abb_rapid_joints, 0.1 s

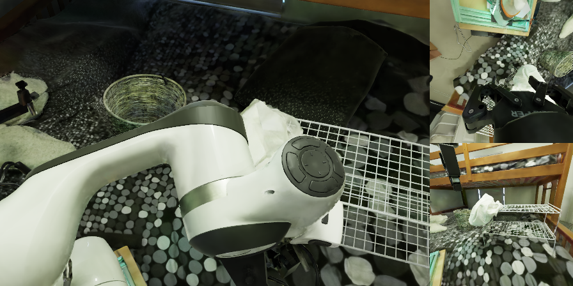R joints -2 -50 -19 -136 2 89 -18, -85 -282 513, 27 -7 -96, 96 7 26, 88. Camera -340 -49 1144, 58 -34 -74, -50 -87 0
MoveAbsJ [-1.9,-49.8,-18.9,-135.8,2.5,88.9,-18.2], vmax, fine, tool0;
g_MoveTo 88.0;

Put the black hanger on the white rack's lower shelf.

MoveAbsJ [-0.3,-51.7,-17.6,-137.7,3.4,89.7,-19.0], vmax, fine, tool0;
